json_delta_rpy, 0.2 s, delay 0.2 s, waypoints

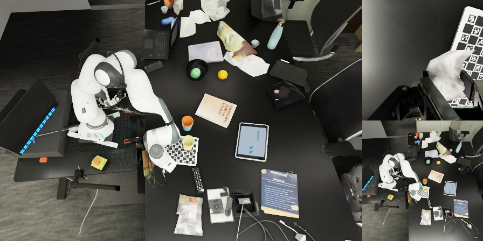R 386 -265 119, 5 11 -99, -6 99 11, 47. Camera 461 -681 1495, 3 46 -89, 100 -7 0

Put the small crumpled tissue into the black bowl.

{"arm": {"position": {"x": 23.9, "y": 58.6, "z": 10.0}, "rotation": {"roll": 0.5, "pitch": -3.5, "yaw": 3.5}, "grip": 0.08}}
